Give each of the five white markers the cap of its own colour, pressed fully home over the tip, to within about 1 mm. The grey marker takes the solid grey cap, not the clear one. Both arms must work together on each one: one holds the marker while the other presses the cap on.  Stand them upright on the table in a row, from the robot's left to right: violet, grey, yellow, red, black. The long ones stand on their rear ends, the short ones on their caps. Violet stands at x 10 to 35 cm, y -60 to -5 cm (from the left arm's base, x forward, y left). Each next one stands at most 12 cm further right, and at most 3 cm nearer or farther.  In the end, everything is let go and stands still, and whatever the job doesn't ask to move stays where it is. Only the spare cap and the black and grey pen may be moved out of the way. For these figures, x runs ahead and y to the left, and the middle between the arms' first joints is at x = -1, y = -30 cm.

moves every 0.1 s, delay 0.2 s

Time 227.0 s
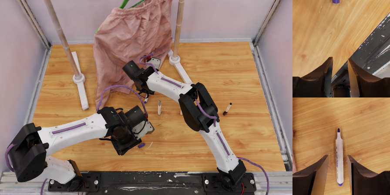C560 R496736400516580558596502472034 L468726320517599498547491412028

R502518501
R502518501
R502517500
R502512500
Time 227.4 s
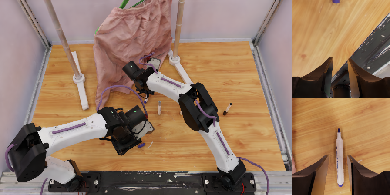C560 R496738400516580558596501472034 L468726320517599498547491412028

R500504500
R499498500
R499498500
R499498499
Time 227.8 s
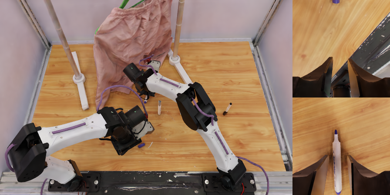C560 R496741400517580557596499471034 L468726320517599498547491412028

R499498499
R499498499
R499498499
R499498499
R499498500
R500498500
R500498500
R499498500500500500466
R499498500500500500466
R500498500500500500478
R500498500500500500490
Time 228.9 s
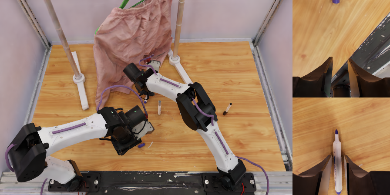C560 R496741400517581557596500472012 L468726320517599498547491412028

R500498500500500500490
R500498500500500500490
R500498500
R500498500
R500498500
hold
R500498500
R500498500
R500498500
hold
R500498500
R500498500
R500498501
R499498501
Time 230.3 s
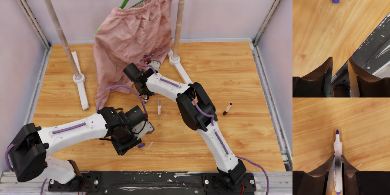C560 R496741400517581556596499472012 L468726320517598498546490412028

R499498501
R499498501
R499498502
R499498502
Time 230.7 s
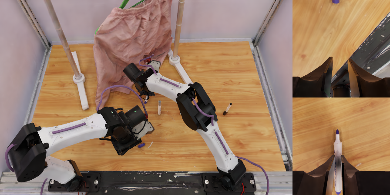C560 R497741399517581556596499472012 L468726320517598498546490412028

R499485501501501501490 L511500506499500503500
R501472501502502501490 L522499512498500506500
R514466500502505500490 L533497519497501508500
R528464499503508500490 L536496521498501509500
R532468498502508500490 L526495516498500509500
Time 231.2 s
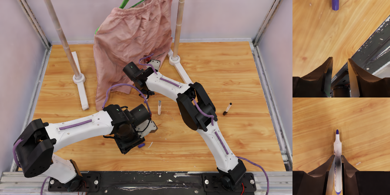C560 R497738400518581556596499472012 L475727324514599496546490412028

R540478497502509499490 L519498513498500510500
R541491496501509497490 L511501510498500511500
R539501493500508496490 L509502510498499512500
R532502495501506497490 L506502508499500511500
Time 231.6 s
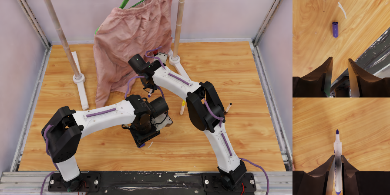C560 R505728400519581556594502465012 L486726330509599493545489411028

R522500498503505498490 L500500505500499509500
R518496501504504499490 L495503503501499508500
R515494503505504499490 L492505501501499507500
R516496502504504498490 L493508502501499507500
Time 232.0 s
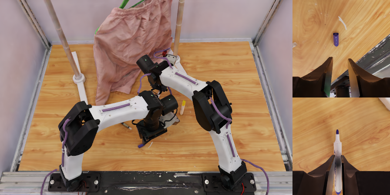C560 R513729398523581553592499461012 L489728332503599490545490411028

R517497502503504498490 L494509502501499506500
R516497502503504498490 L495509503502499505500
R516497501503504498490 L496508504502499505500
R516497500503504498490 L496508504502499504500
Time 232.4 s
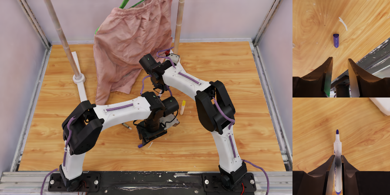C560 R515727399524581554592500460012 L489730331499599489545490411028

R513498500503503498490 L497507504502499504500
R511498501503503498490 L497504504503499503500
R508499502503503498490 L497502504503499502500
R507500501503502498490 L497501504503499502500
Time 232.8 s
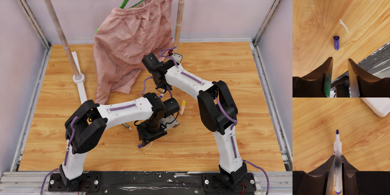C560 R517727398525581553591500458012 L488732331497599488545490411028

R507500501503502498490 L497501504503499502500
R507500501503502498490 L497500504503499502500
R506500501503502498490 L497500503503500502500
R504499502502502499490 L498500502
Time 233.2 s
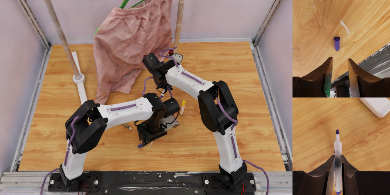C560 R518727398526580554591499458012 L488732332497599489545491411028

R502499502 L498500501
hold
hold
hold
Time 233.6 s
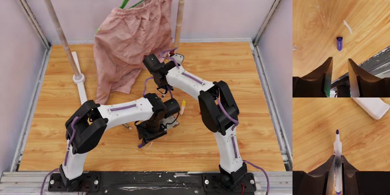C560 R519727399528579555590499457012 L488732332496600491545494411028

hold
L499508499
L499514499499499500500
L499519498
L500518499
L500517499
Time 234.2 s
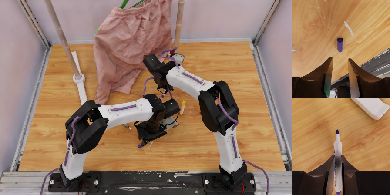C560 R519727399528579555590499456012 L488734332496600491545494411028

L501515499
L500514499
L500514499
L500512499
